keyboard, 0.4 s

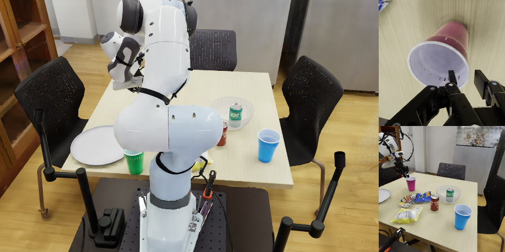R -203 788 1311, 33 90 29, -94 31 14, 30. Camera 919, 0 60 80, 100 0 0

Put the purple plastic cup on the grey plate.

> d4 f8 s5
